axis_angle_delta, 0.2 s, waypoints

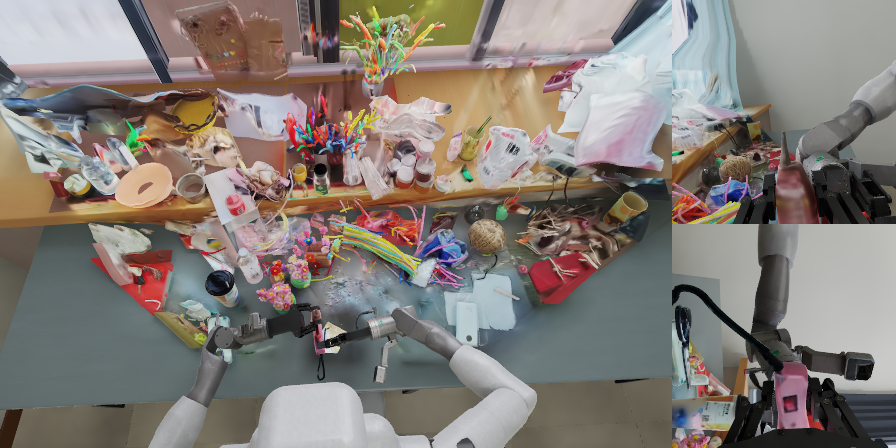R 266 2 240, -23 97 7, -8 -10 99, 28. L 335 10 298, 14 -95 27, -99 -15 -3, 30. Camera 73 -28 1323, 46 -2 -89, -5 -100 0

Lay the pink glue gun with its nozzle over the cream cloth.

right position: 0.0 0.0 0.0; gripper: 0.0
left position: 0.0 0.0 0.0; rotation: 0.37 0.06 -0.93 0.2; gripper: 0.0
